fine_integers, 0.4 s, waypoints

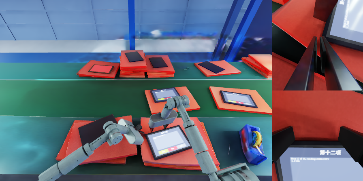R 611 -141 70, 21 7 -97, 28 -96 0, 88. L 566 -37 66, 34 -53 -78, -84 -54 0, 5. Base. Camera 117 1 807, 77 0 -64, 0 -100 -1
61068,-14136,6988,-30544,-4400,-3466,8753,56637,-3715,6647,23596,-12930,8373,491,0,0,0

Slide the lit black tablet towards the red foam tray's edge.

58823,-14234,6977,-30290,-5527,-3399,8752,56602,-3449,6457,23724,-12971,8260,383,0,0,0
